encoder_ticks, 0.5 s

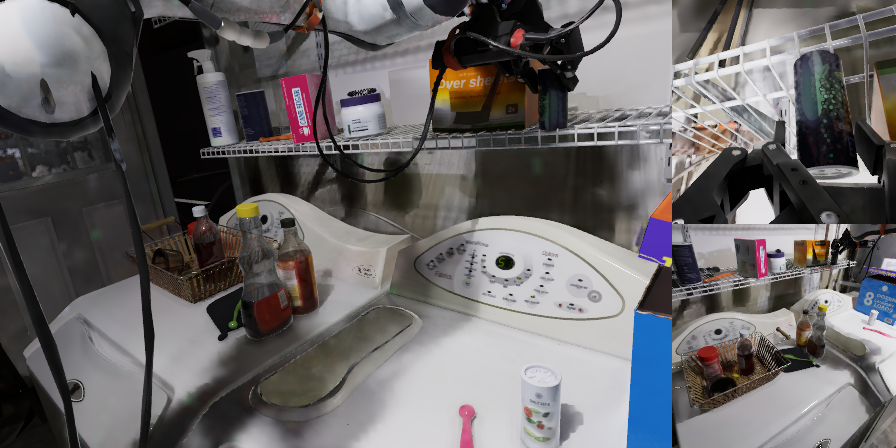R joints -22 41 20 -57 -18 138 9, 887 -157 385, 67 -12 -73, 18 98 0, 54. Camera 200 -481 416, 58 76 -29, 76 -63 -13
1800,2510,2274,1404,1838,3620,2145,54

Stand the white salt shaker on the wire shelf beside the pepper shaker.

1773,2433,2282,1284,1847,3663,2155,54
